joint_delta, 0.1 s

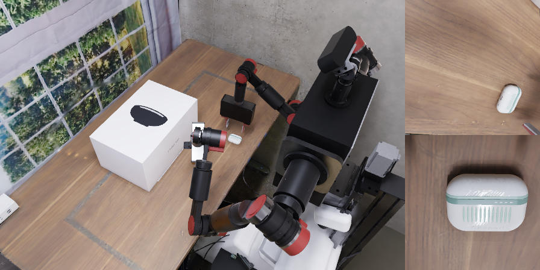R joints 129 -110 -92 -84 -18 123 89, 364 -169 69, 2 -1 -100, -99 -11 -2, 70. L joints -118 -93 143 -119 -23 105 -98, 399 82 166, 25 -44 -86, 43 -75 50, 70. Camera -28 759 1190, 34 -55 -76, -85 -52 0

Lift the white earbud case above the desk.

R504496501506503501511500
